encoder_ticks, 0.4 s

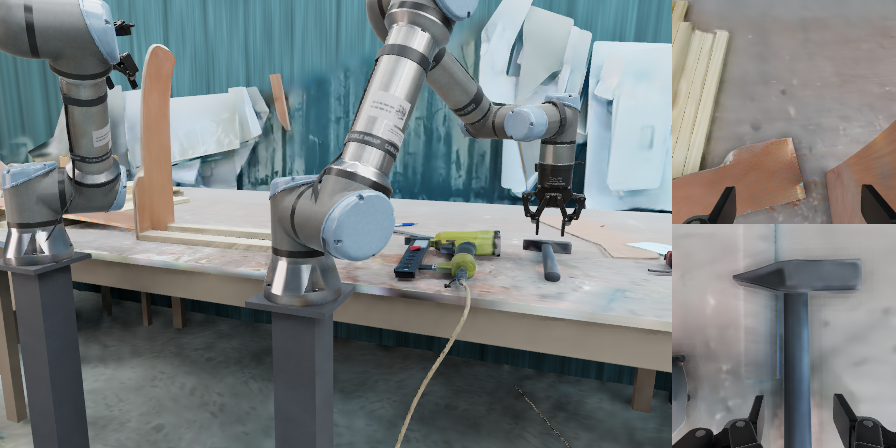R joints -124 -116 -99 -51 93 -35, 455 -807 77, 10 0 -99, 1 -100 0, 53. L joints -44 -52 -109 -86 69 42, 374 408 438, 50 0 -86, -1 -100 -1, 88. Camera -825 -745 328, 91 35 -20, 36 -93 0
635,733,925,1468,3111,1649,53,1543,1454,805,1065,2833,2525,88

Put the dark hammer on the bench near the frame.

639,715,929,1482,3110,1653,54,1543,1454,805,1065,2833,2525,88
